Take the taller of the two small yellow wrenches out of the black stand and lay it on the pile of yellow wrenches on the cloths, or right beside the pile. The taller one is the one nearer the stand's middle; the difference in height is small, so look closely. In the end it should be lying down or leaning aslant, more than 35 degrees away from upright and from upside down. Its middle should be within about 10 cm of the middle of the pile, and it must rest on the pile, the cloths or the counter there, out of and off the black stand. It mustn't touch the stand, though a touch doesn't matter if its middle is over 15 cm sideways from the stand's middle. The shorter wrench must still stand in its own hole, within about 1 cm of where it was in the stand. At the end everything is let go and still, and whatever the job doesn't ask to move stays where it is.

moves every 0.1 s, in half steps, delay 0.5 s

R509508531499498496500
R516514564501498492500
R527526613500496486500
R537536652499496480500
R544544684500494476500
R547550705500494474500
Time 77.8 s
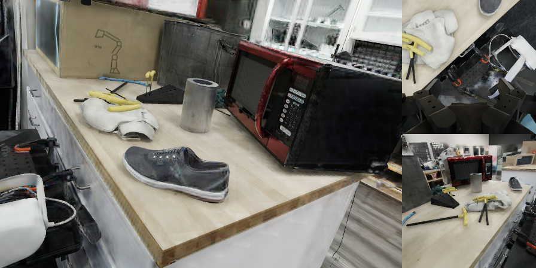C522 R435505406498600499492499400085

R549554717500492472500
R550558723500492472500
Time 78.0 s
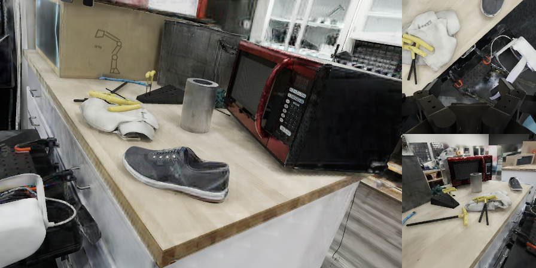C522 R437506410500600499493500400085

R550560725500492472500
R550564727500492472500
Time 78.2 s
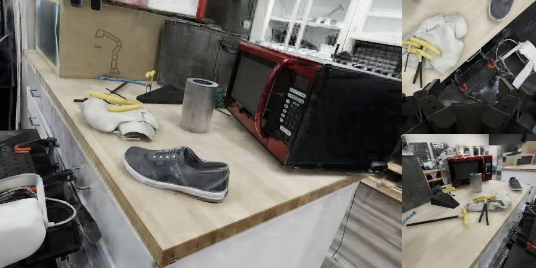C522 R439508420504600499494500400085

R550566727500494470500
R550570725500494470500
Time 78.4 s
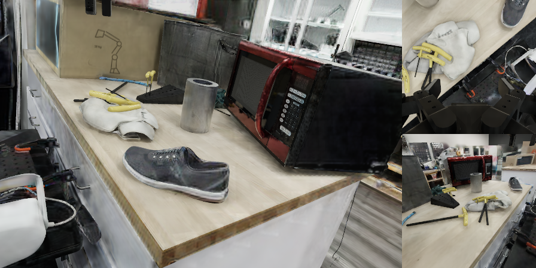C522 R443511432510599499495500400085

R550574723502494469500
R549578721502492469500
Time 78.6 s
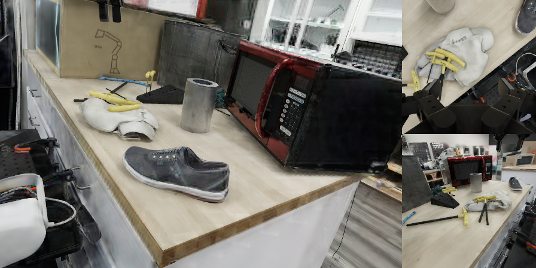C522 R446514445516599499497500400085

R549586719500492472500
R548594715500492472500
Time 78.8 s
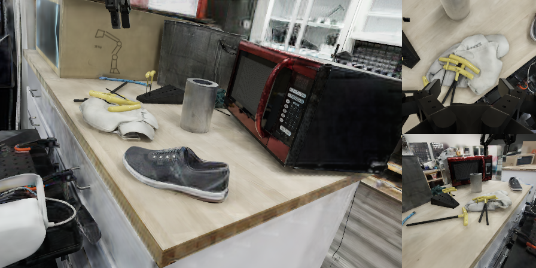C522 R449518459522597500499500400085

R543596694500494476500
R538596670499496480500
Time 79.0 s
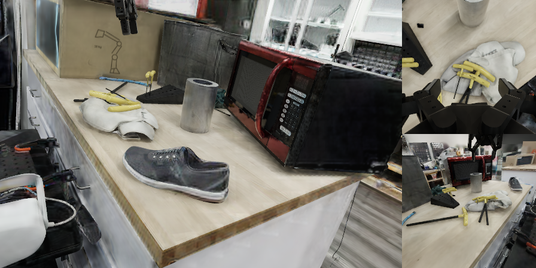C522 R452521473529596500500500400085

R528586633500496486500
R521576602499498492500
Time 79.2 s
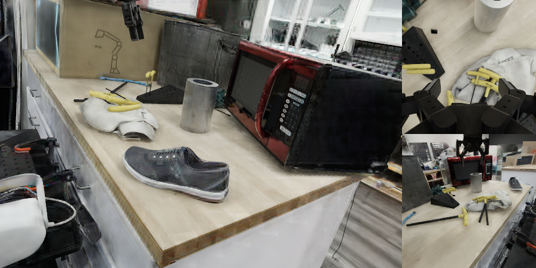C522 R456526486535594501502500400085

R514554565
R508536539
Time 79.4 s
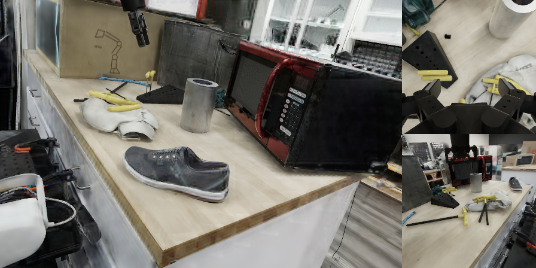C522 R459531499540592502503500400085

R503522520
R501514510
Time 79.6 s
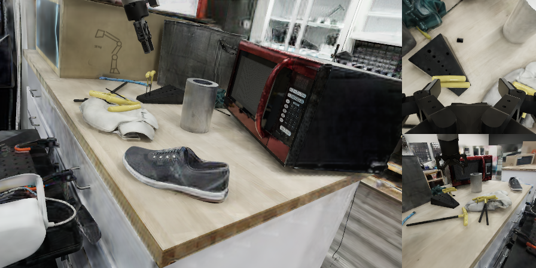C522 R461537509544590502504500400085

R499510504
R498508502
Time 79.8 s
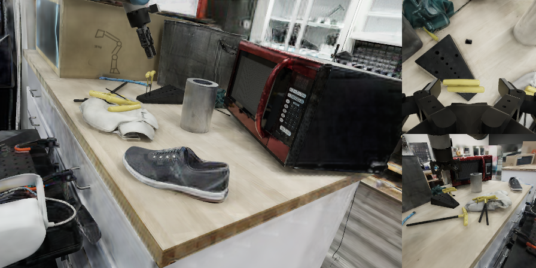C522 R462541514545589502505500400085

R498506500
hold
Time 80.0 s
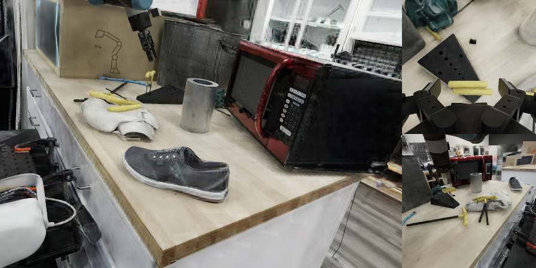C522 R463542516545589502505500400085

hold
hold
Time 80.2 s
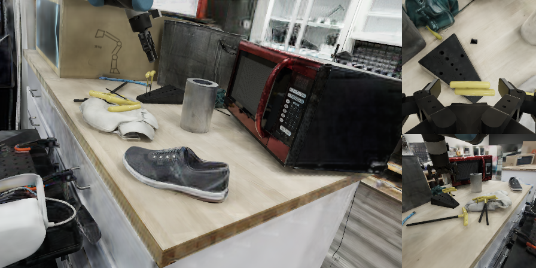C522 R463543517545589502505500400085

hold
R510508499
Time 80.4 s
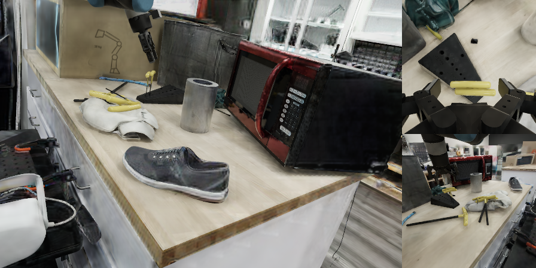C522 R463543517545589502505500400085

R518518497500502500500
R522528497
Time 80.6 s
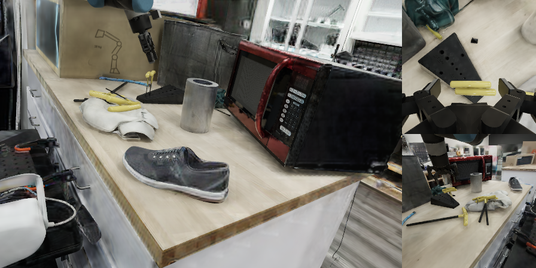C522 R463544517545589502505500400085

R524536496500504500500
R518546495
R512552496
R507554495
R505552495
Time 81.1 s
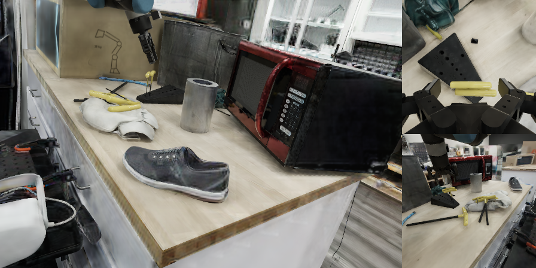C522 R464545517545589502504500400085

R503544495
R503536495
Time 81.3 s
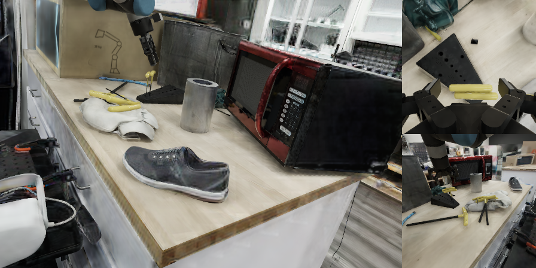C522 R465547517545589502504500400085

R503526495
R503516495
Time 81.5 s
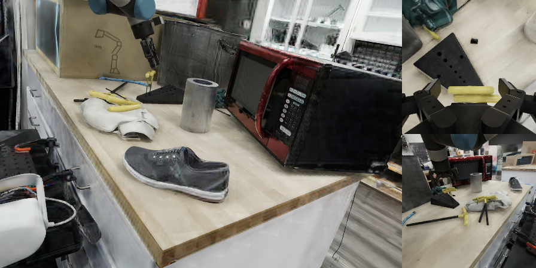C522 R465550517546589501503500400085

R501510496
R502506498
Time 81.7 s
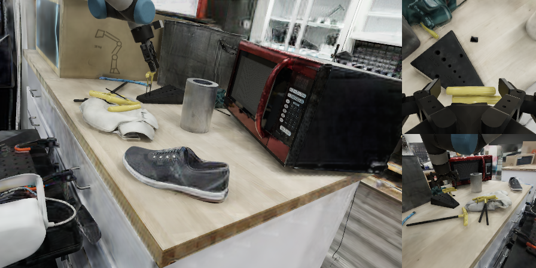C522 R465553517546589501503500400085

R502504498
R502504498
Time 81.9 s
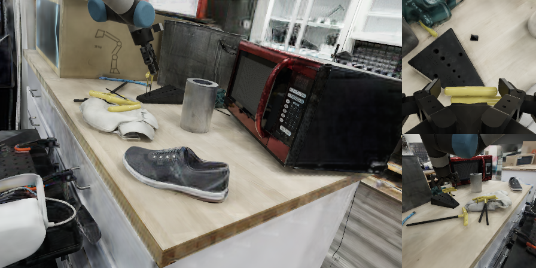C522 R465555517546589501503500400085

R502504498
R502502498
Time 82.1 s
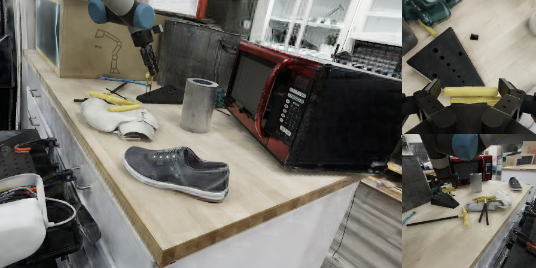C522 R466555517546589501503500400085

hold
hold
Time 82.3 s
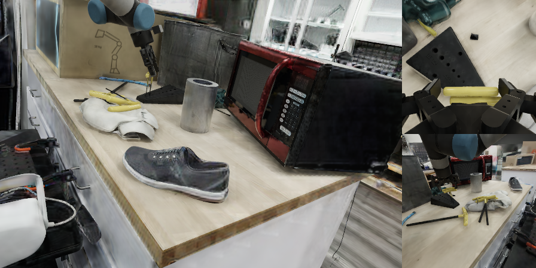C522 R466556517545589501503500400085

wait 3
R500500500500500500460
R500500500500500500460
R500498500500500500460
hold
R500492500500500500460
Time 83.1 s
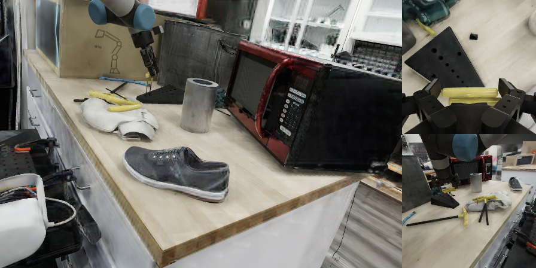C522 R466556516545589501503500400085

R500486500500500500460
R500476500500500500460
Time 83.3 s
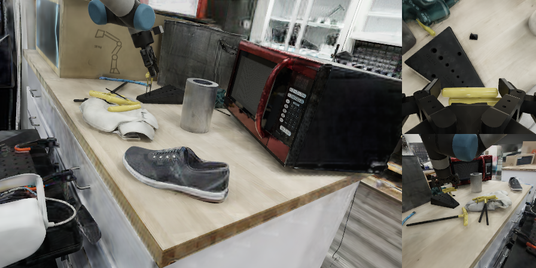C522 R466556516545589501503500400085

R500466500
R500452502
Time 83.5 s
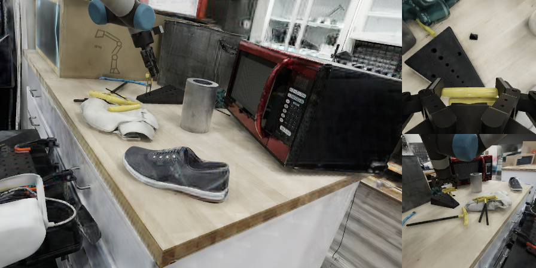C522 R466556516545589501503500400076

R500442502
R500420502
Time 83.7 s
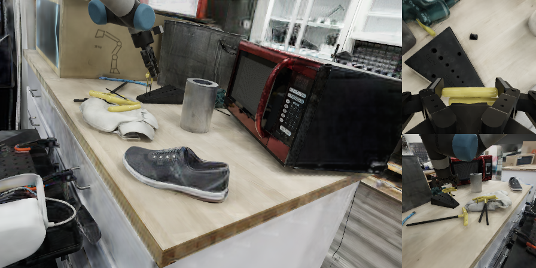C522 R466556516545589501503500400076

R502400502
R503370504
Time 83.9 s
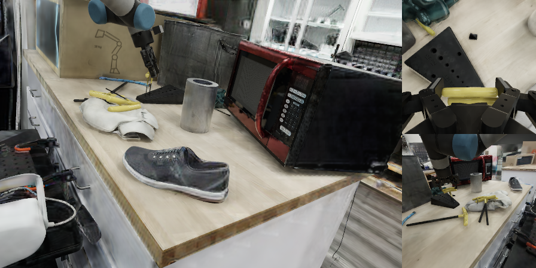C522 R466555516545589500503499400076

R503348504
R503352504
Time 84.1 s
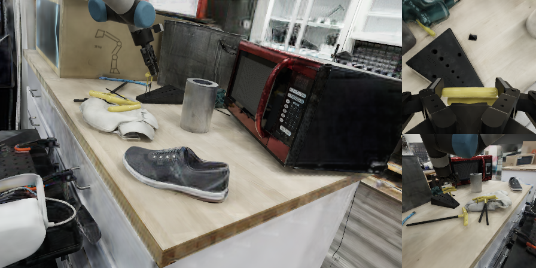C522 R466553516545589500503499400075

R500362502
R500398502
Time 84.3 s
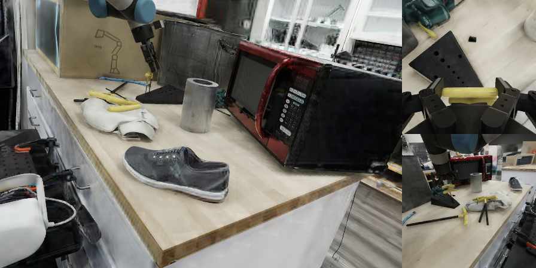C522 R466549516545589500503499400076

R500430502
R500456502
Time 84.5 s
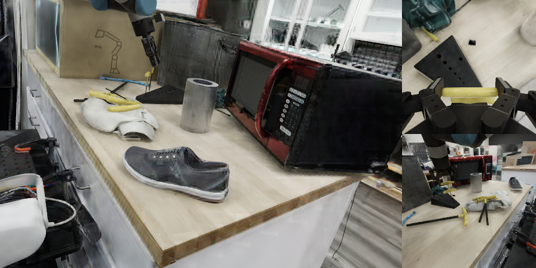C522 R466542516545589500503499400076

R500472502
R500480502
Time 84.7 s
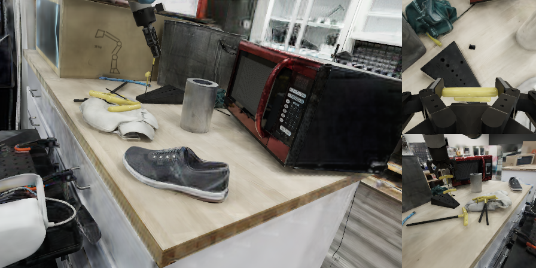C522 R466533516545589500503499400076

R500484502
R500490502
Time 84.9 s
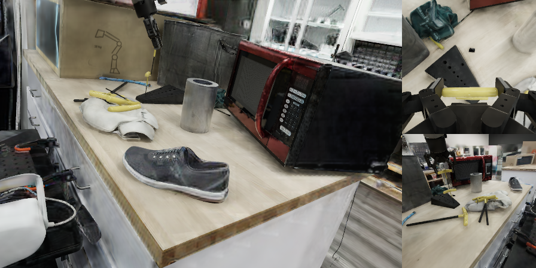C522 R466528516545589500503499400076

R500496500
hold
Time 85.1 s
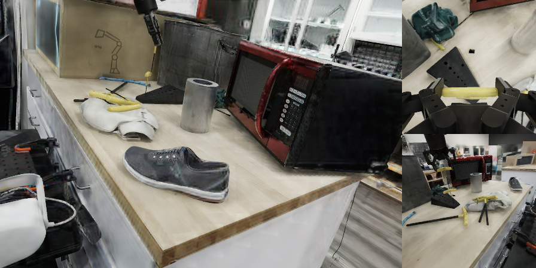C522 R466527516545589500503499400076

hold
R500504500
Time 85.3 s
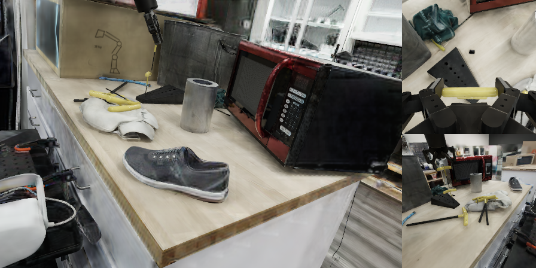C522 R466525516545589501503499400076

R500506500
R500506500
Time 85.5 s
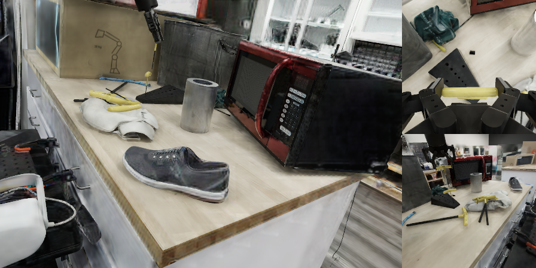C522 R466524516545589501503500400076

R500506500
R500506500
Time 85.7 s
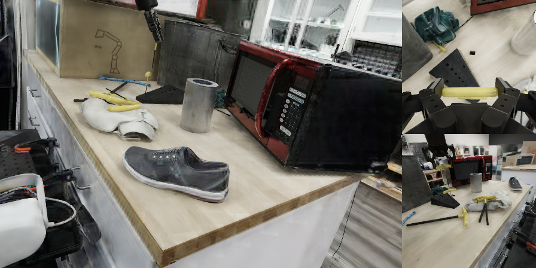C522 R466524516546589501503500400076

R500506500
R500504500
R494504477502504512490
R489502453506508523490
R482506420510514541490
R476508394512520555490
R471518375516524564490
R468528365517526570490
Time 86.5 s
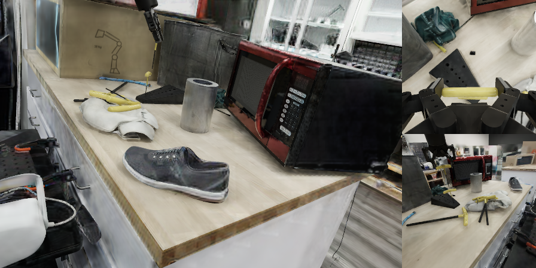C522 R466524516545589501503500400075

R465540362517528574490
R463548360519528576490
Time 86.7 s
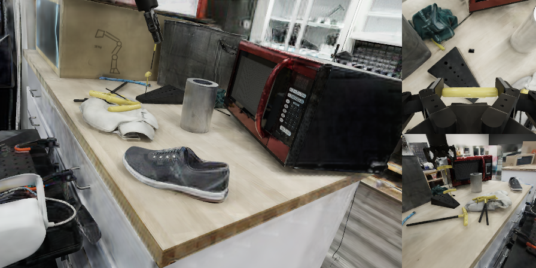C522 R465525513540592501501501400075

R463558364519528576490
R464566368519528576490
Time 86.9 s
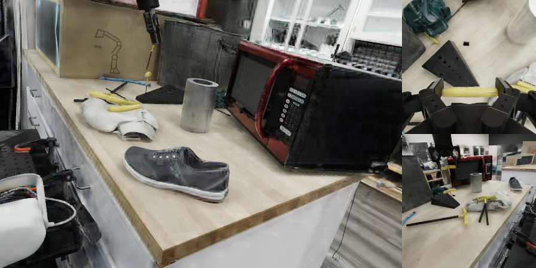C522 R464526507529596502496504400075

R467574373520528578490
R468580379520528578490
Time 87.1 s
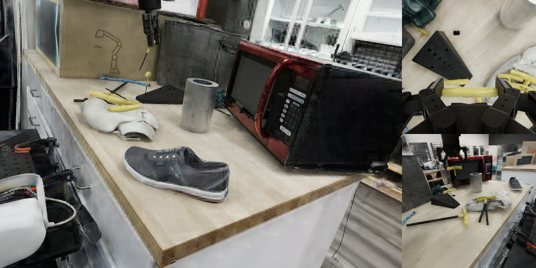C522 R462529498514599504490506401075

R471590387520528578490
R472596393520530578490
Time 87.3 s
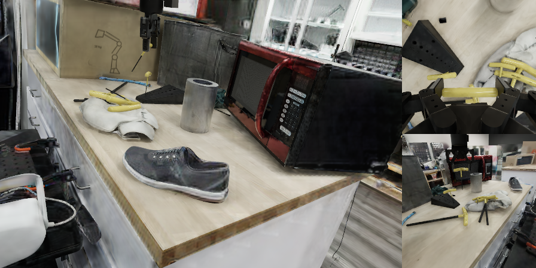C522 R460532490498600508483507402075

R476598409517528572490
R478600422516526568490
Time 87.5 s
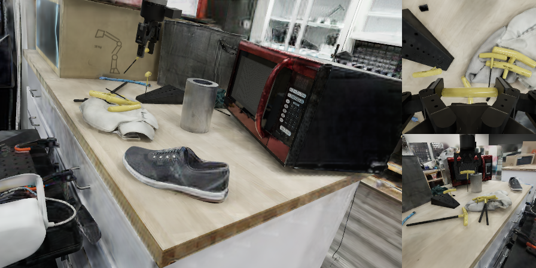C522 R458537482483598512477508403075

R484592444512520555490
R488582461510516541490
